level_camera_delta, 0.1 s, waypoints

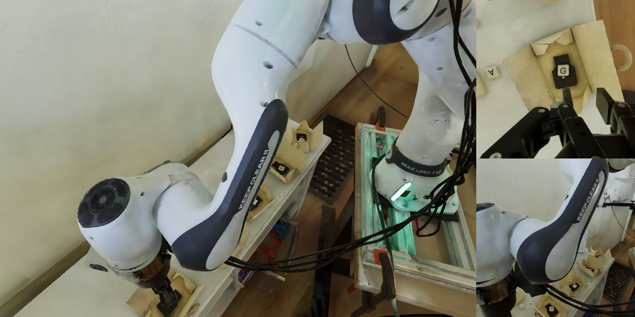R -164 629 176, 1 100 -2, 62 -2 -79, 32. Camera 764, 0 75 66, 100 0 0

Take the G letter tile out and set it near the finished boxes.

R483509496503498500501
